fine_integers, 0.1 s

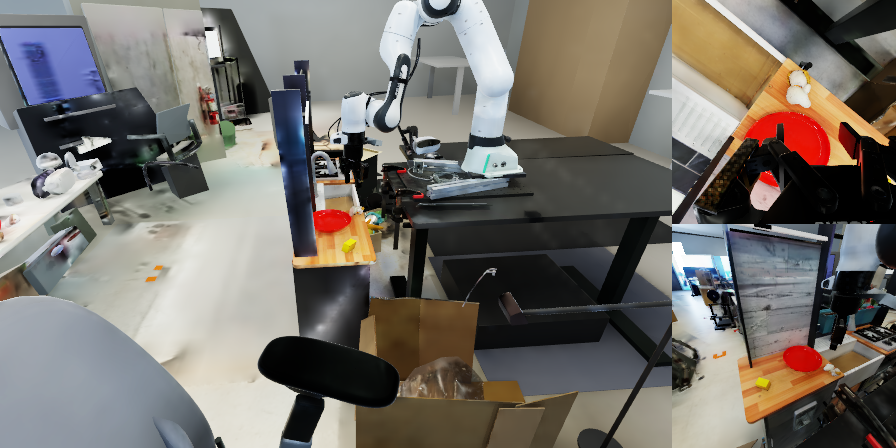R 502 4 149, 0 -2 -100, -65 76 -2, 62. Camera 590 1349 701, -1 -88 -48, -100 3 -3
50171,363,14896,10860,-29427,287,6237

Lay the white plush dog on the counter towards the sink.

50055,375,14687,10712,-29521,-20,6215
